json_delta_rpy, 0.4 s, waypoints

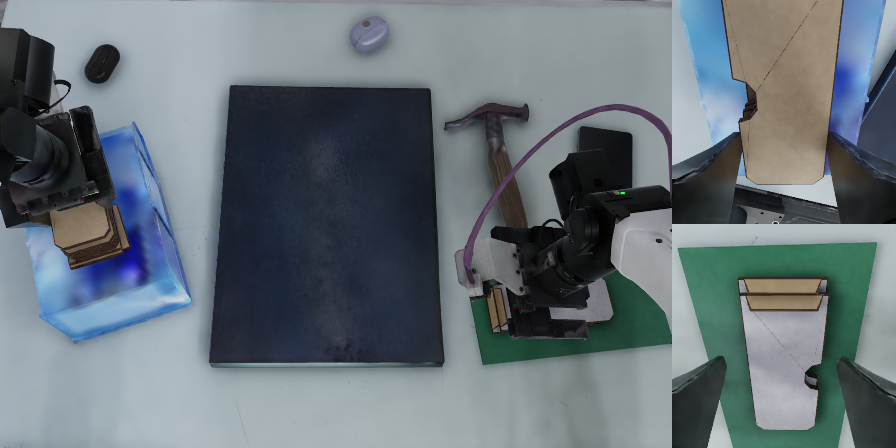R 253 -243 41, -5 32 -94, 99 10 -2, 83. L 313 303 175, 32 12 -94, 34 -94 0, 62. Camera -4 2 880, 39 1 -92, 2 -100 0

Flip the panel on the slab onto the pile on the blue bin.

{"right": {"position": {"x": -0.2, "y": 1.0, "z": 0.1}, "rotation": {"roll": 0.3, "pitch": 0.1, "yaw": 0.0}, "grip": 0.99}, "left": {"grip": 0.63}}
